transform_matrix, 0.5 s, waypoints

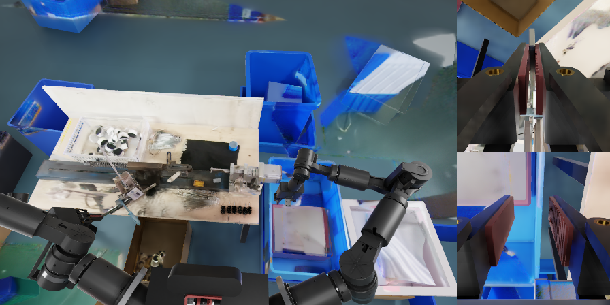R 395 -289 134, 11 0 -99, 0 100 0, 32. L 278 577 80, 33 -40 -86, 76 65 -1, 5. Camera -89 -45 1320, 53 2 -85, 6 -100 2
right matrix: -0.994 -0.001 0.106 0.395 -0.001 1.000 0.004 -0.289 -0.106 0.003 -0.994 0.134; gripper: 0.032
left matrix: -0.559 0.762 0.328 0.278 0.649 0.648 -0.398 0.577 -0.516 -0.009 -0.857 0.080; gripper: 0.005

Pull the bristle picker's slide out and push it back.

right matrix: -0.994 -0.003 0.107 0.395 -0.002 1.000 0.003 -0.289 -0.107 0.002 -0.994 0.134
left matrix: -0.551 0.766 0.332 0.278 0.652 0.643 -0.403 0.577 -0.522 -0.005 -0.853 0.080; gripper: 0.024
